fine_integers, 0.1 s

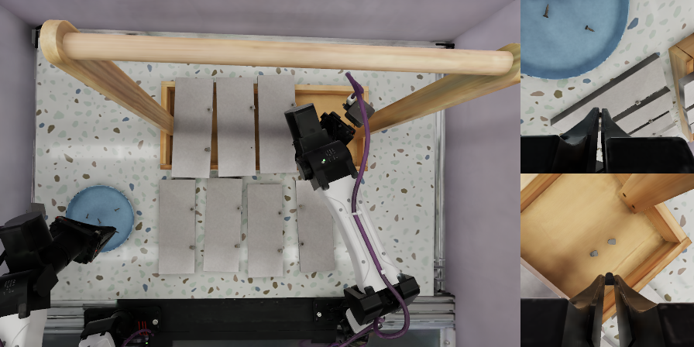R 458 -227 128, 39 -51 -77, -68 -72 14, 9. L 257 296 123, 30 -10 -95, 84 -45 31, 5. Camera 378 -20 900, 1 -6 -100, -2 -100 5
45750,-22745,12809,24840,-9241,8120,911,25745,29594,12285,24694,14841,2993,456

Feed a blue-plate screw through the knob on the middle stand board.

46050,-20335,14702,27847,-5731,8061,432,30387,26050,15797,24516,10310,5284,0
